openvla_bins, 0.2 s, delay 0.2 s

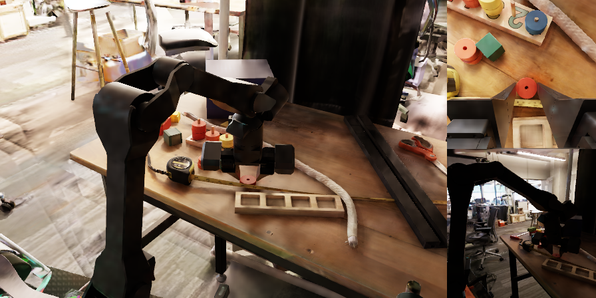R 52 60 904, 4 59 81, 100 4 -9, 33. Camera 519, 0 -87 -50

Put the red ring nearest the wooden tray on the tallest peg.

128 118 123 128 128 128 78
